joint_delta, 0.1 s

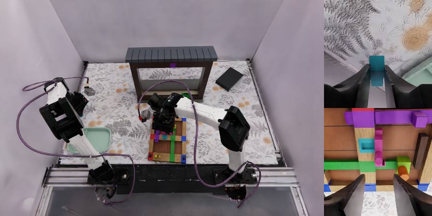R joints 56 111 91 -58 -8 -29, 215 17 93, 1 25 -97, 100 -9 -1, 39. L joints 31 114 90 -63 14 75, 329 496 64, 17 -19 -97, -70 -72 1, 20. Camera -179 23 949, 51 2 -86, 0 -100 -2

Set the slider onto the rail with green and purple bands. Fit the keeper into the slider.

R516469478484552655501 L500500500500500500480
